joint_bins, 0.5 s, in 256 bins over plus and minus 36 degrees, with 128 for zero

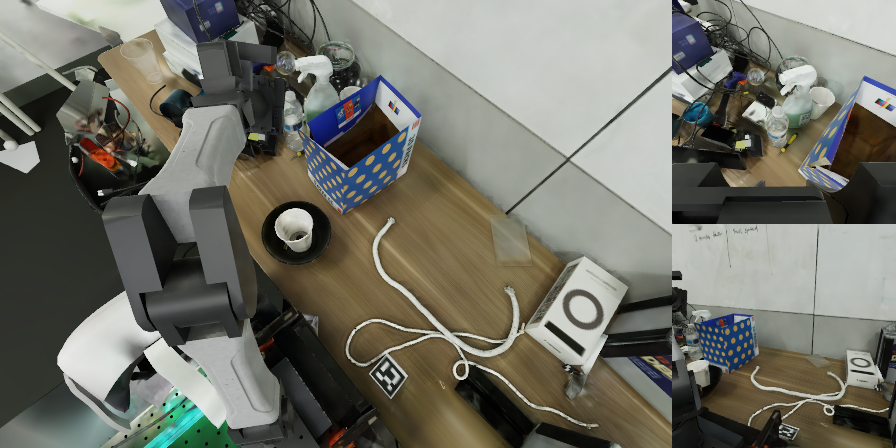R joints 58 120 96 -17 17 12, 325 451 267, 63 47 -61, 61 -79 2, 49. Camera 136 2 784, 26 32 -91, 77 -63 0

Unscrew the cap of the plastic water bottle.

133 161 166 141 145 130 194
